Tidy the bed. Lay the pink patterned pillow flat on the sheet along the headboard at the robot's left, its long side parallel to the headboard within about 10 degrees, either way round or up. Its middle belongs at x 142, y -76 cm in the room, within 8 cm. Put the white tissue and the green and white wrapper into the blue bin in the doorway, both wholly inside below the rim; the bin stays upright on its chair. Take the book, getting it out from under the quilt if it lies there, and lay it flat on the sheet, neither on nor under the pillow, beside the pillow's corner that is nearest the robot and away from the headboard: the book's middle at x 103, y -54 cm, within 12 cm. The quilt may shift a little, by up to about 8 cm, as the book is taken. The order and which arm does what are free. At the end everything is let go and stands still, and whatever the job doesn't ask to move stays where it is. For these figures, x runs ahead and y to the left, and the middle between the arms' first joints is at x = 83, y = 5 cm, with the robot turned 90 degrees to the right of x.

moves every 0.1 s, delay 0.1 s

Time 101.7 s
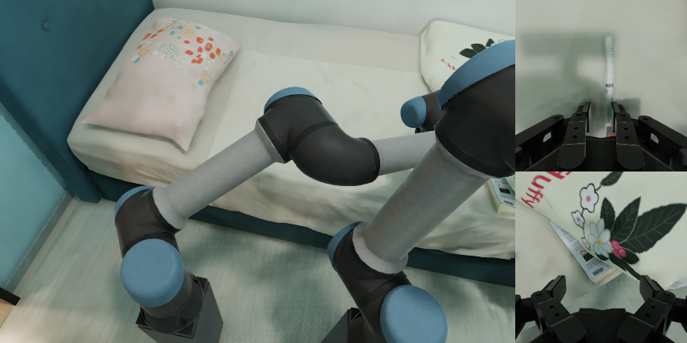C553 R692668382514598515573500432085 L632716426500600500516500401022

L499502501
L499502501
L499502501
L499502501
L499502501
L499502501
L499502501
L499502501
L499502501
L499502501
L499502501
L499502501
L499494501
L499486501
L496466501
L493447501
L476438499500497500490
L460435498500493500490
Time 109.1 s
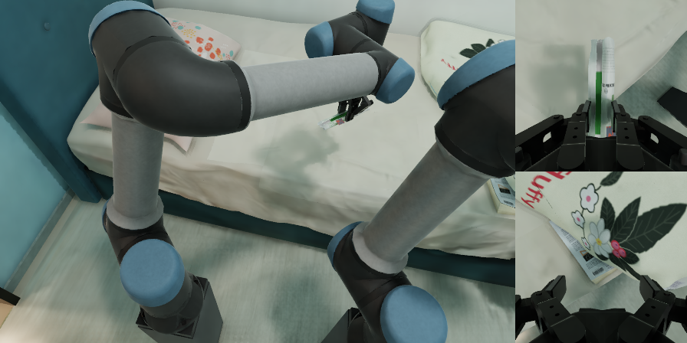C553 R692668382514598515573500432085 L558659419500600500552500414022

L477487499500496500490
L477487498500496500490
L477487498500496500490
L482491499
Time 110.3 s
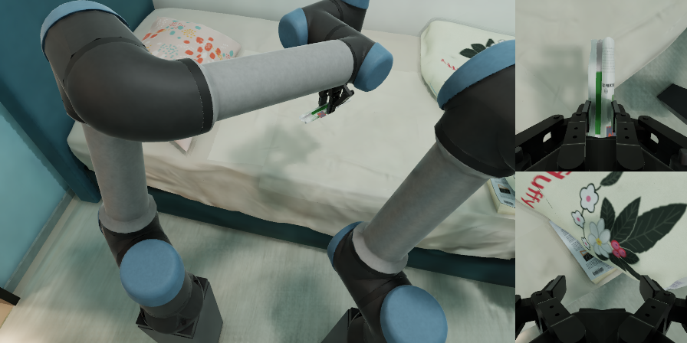C553 R692668382514598515573500432085 L543651418500600500558500418022

L482490499500497500490
L482491499
L482491499500497500490
L480490499500497500490
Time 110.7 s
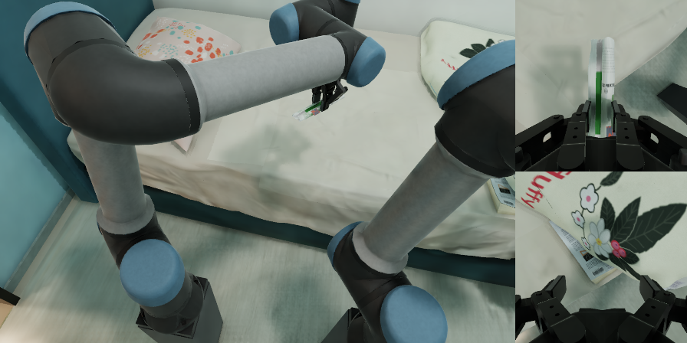C553 R692668382514598515573500432085 L539649417500600500560500420022

L479489499500496500490
L478488499500496500490
L477488498500496501490
L477488498500496501490
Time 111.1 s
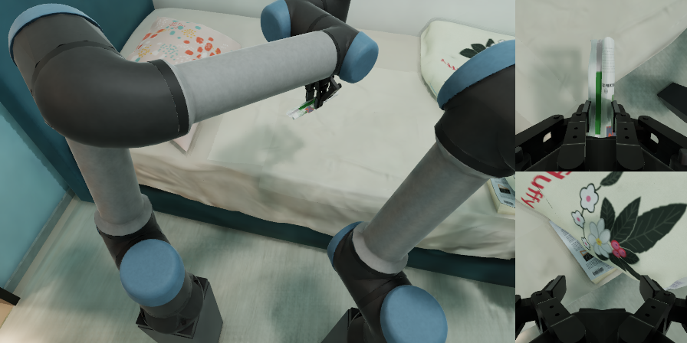C553 R692668382514598515573500432085 L534646417500600500562500421022

L477488498500497501490
L477488499500497500490
L477488499500497500490
L477488499500496500490
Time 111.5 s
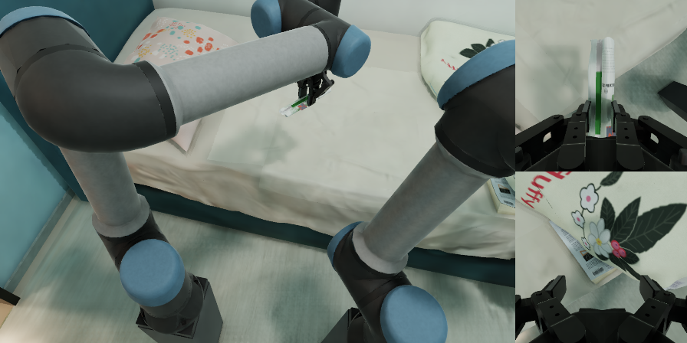C553 R692668382514598515573500432085 L529643416500600500564500423022

L477488498500496500490
L477488498500496500490
L477488498500496500490
L477488498500496500490
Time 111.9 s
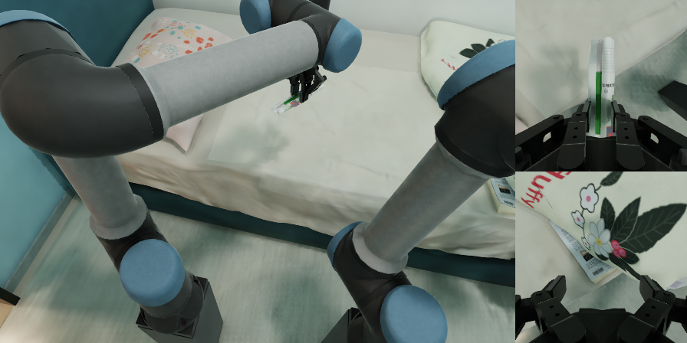C553 R692668382514598515573500432085 L524640416500600500566500425022

L477488498500497500490
L482491499
L482491499500497500490
L482490499
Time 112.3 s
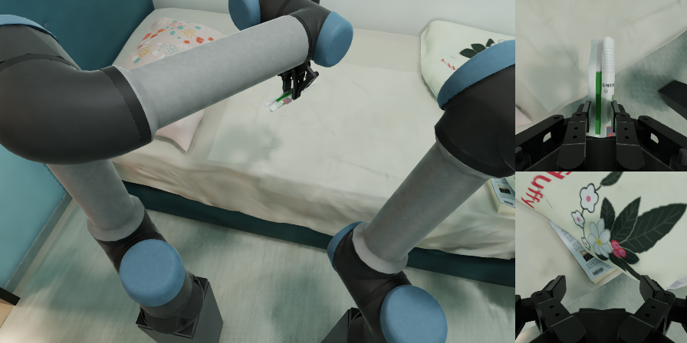C553 R692668382514598515573500432085 L519638415500600500568500426022

L480489499500497500490
L479489499499497500490
L478488498499496500490
L477488498499496500490
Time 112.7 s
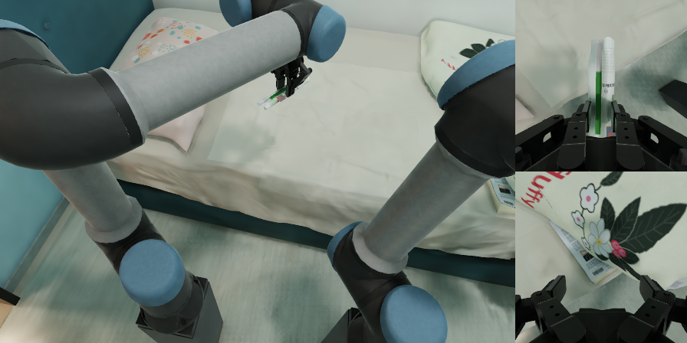C553 R692668382514598515573500432085 L515635415500600500569500428022

L477488498500496500490
L477487498500496500490
L478487498500497500490
L477487499500497500490
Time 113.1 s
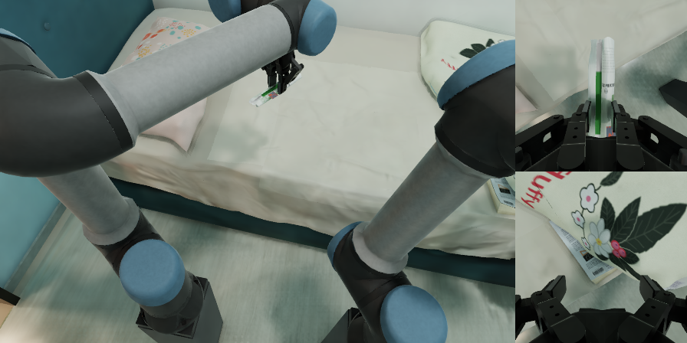C553 R692668382514598515573500432085 L509632414500600500571500430022

L477487499500497500490
L477487499500496500490
L478487499500496500490
L478486499500496500490
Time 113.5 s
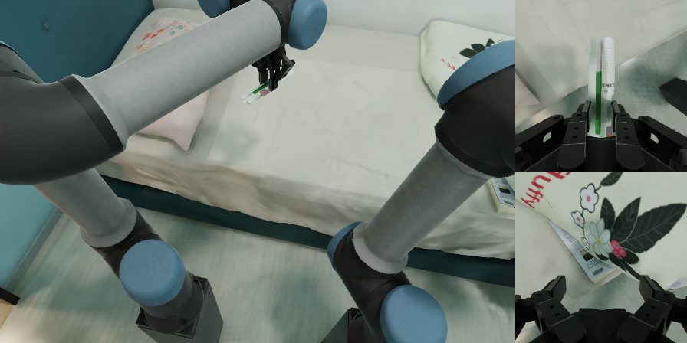C553 R692668382514598515573500432085 L504630414500600500573500432022

L478486499500496500490
L478486499500497500490
L483488499
L483488499501497500490
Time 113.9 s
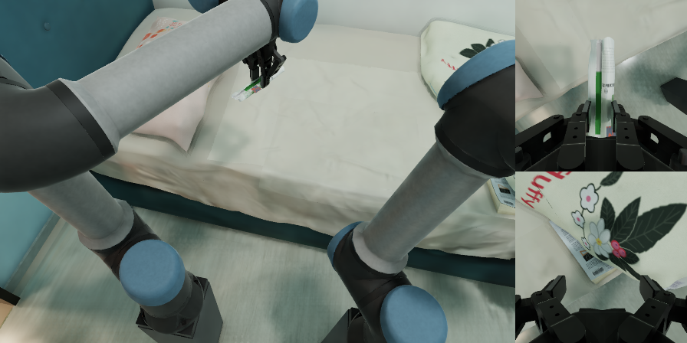C553 R692668382514598515573500432085 L499627413500600499575500434022

L483488499
L481487499501497500490
L480486499500497500490
L479486499500497500490
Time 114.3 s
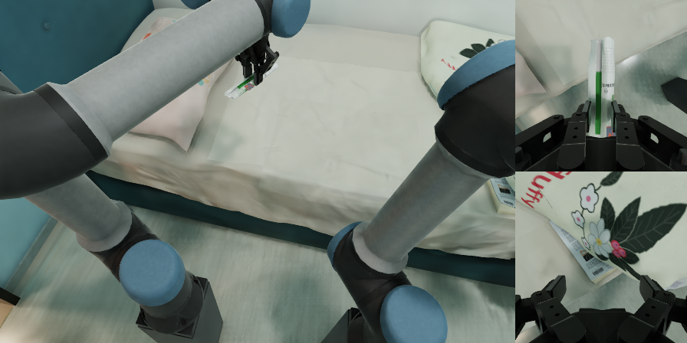C553 R692668382514598515573500432085 L495625413499600500576500435022

L478486499500496500490
L478486499500496499490
L478486499500496499490
L483488500
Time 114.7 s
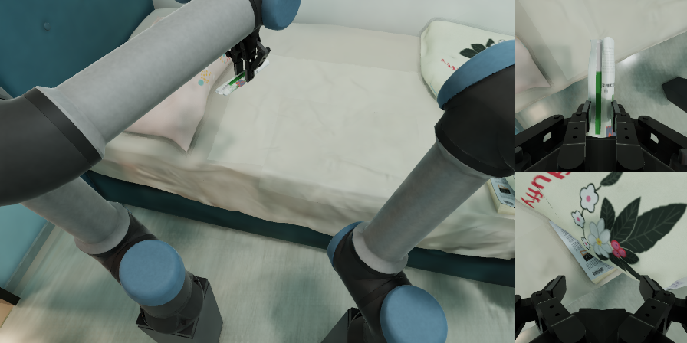C553 R692668382514598515573500432085 L490622412499600500578500437022

L483488500
L483488500501497500490
L481487499
L480486499501497500490
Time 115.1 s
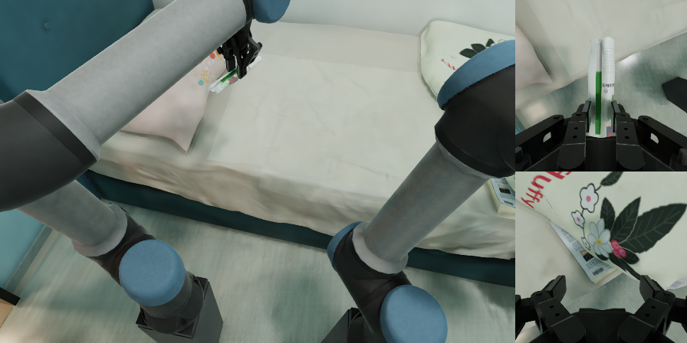C553 R692668382514598515573500432085 L485619412500600500579500439022

L479486499500497500490
L478486499500497500490
L478486499500497500490
L478486499500496500490
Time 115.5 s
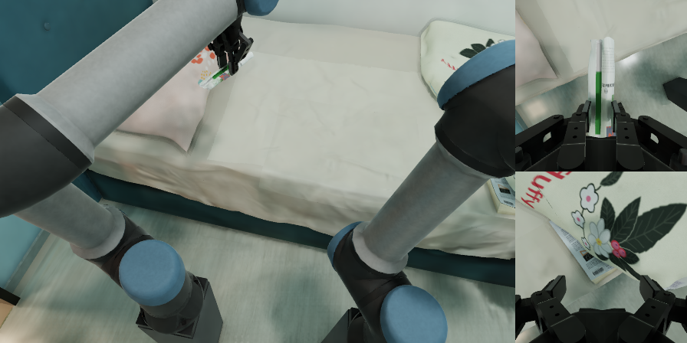C553 R692668382514598515573500432085 L480617411499600500581500441022

L483488499
L483488499500497500490
L483488499
L482488499501497499490
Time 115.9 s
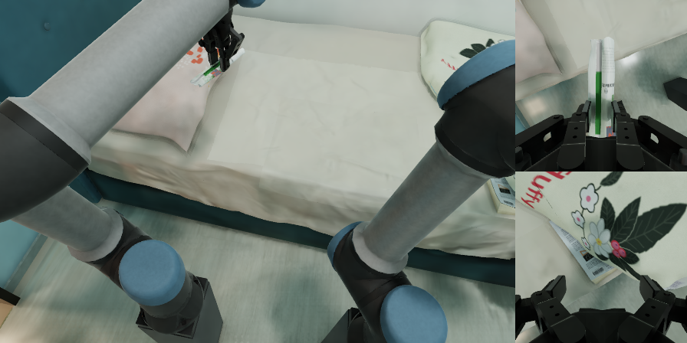C553 R692668382514598515573500432085 L476614411499600499582500443022

L482488499
L483489499
L484489499500497500490
L486490499
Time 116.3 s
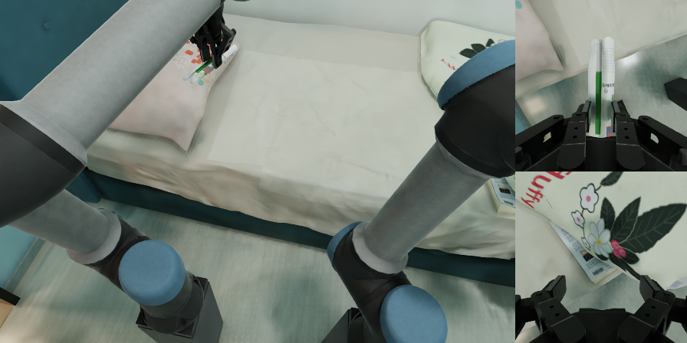C553 R692668382514598515573500432085 L472612411500600500583500445022

L487491499
L488491500
L489492500500498500490
L490492500
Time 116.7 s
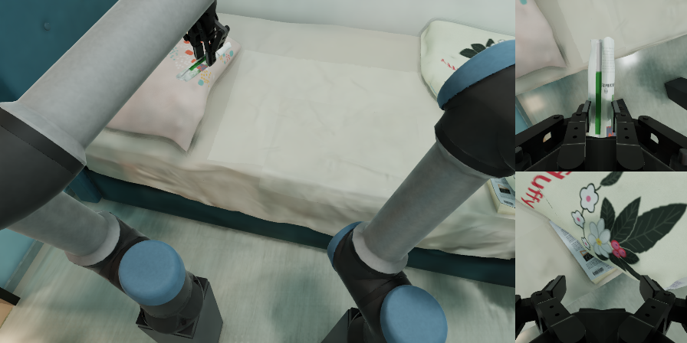C553 R692668382514598515573500432085 L469610410499600499584500446022

L491493500
L493494500
L493494500
L494495500
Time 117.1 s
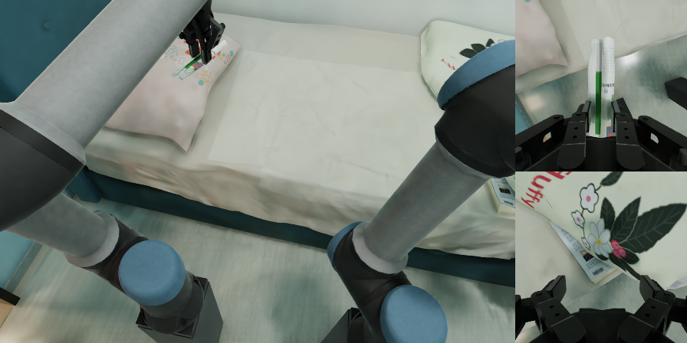C553 R692668382514598515573500432085 L467609410499600499585500447022

L494495500501499499490
L495495500
L495495500
L496495500
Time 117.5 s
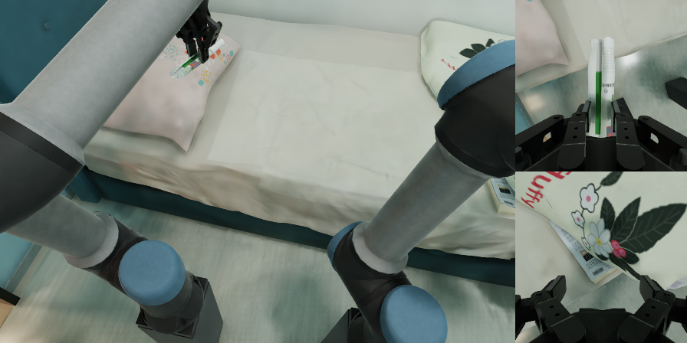C553 R692668382514598515573500432085 L465608410500600499585500447022

L496496500
L496496501500499500490
L496496500
L496496500
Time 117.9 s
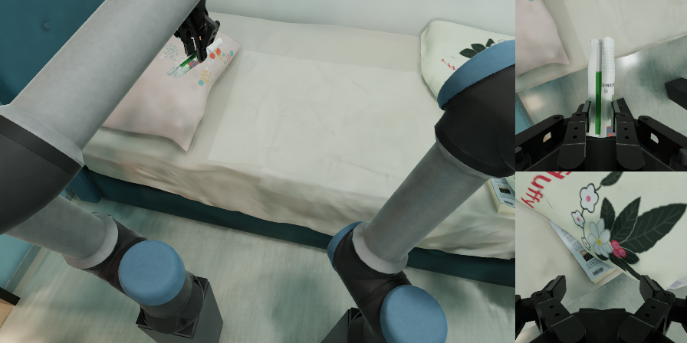C553 R692668382514598515573500432085 L464608410500600500585500448022

L496496501
L496496501
L496496501500499500490
L496496501
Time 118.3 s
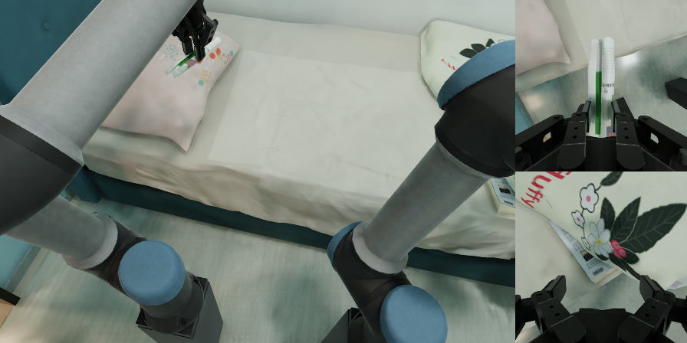C553 R692668382514598515573500432085 L464607410500600500585500448022

L497497501
L497498501
L498498501
L499498501
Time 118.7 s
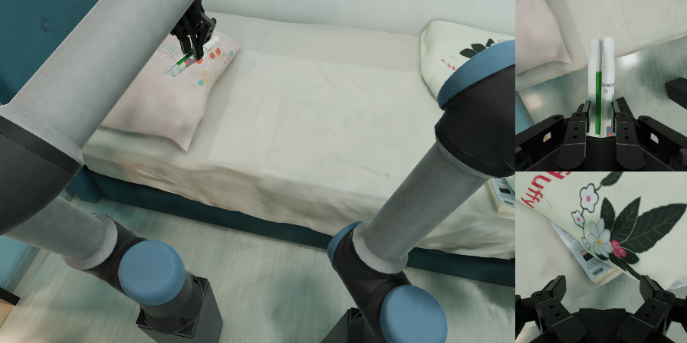C553 R692668382514598515573500432085 L463606410500600500586500448022

hold
hold
hold
hold
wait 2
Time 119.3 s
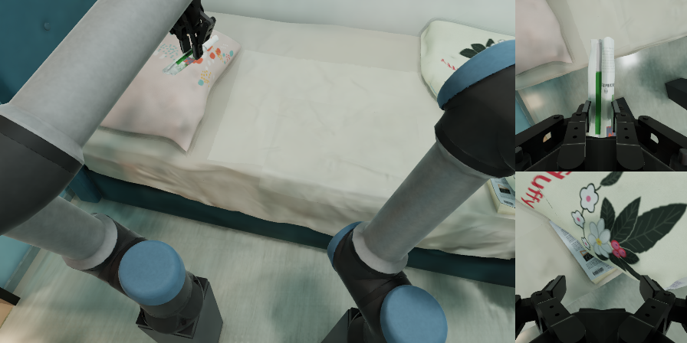C553 R692668382514598515573500432085 L463606410500600500586500449022

hold
L497501501501498500490
L487502504502494500490
L471504509503489500490
L451506514505482501490
L429509517507474501490
L406510517509466502490
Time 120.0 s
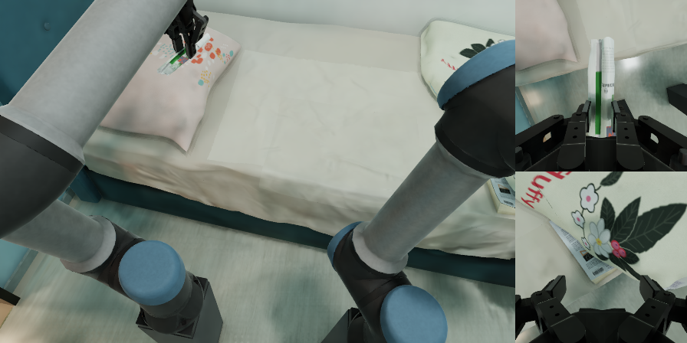C553 R692668382514598515573500432085 L457607412499600501590501456022

L385512513511459503490
L365513505512453504490
L391510501510462503490
L379511490510458504490
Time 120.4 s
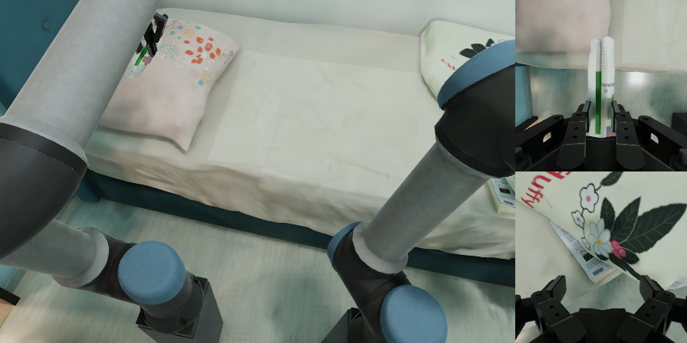C553 R692668382514598515573500432085 L431609415495600509599506486022

L368511476511454505490
L393509477509463504490
L377510462511457505490
L366510445512452506490
